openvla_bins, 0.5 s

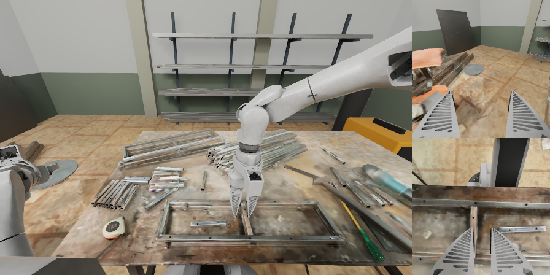R 122 257 572, -1 93 36, -100 1 -3, 35. L -633 129 614, -61 7 79, 75 -28 60, 119. Base. Camera 565, 1 -89 -46

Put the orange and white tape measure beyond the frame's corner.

80 126 125 146 114 126 98 128 128 128 128 128 128 253 128 128 128
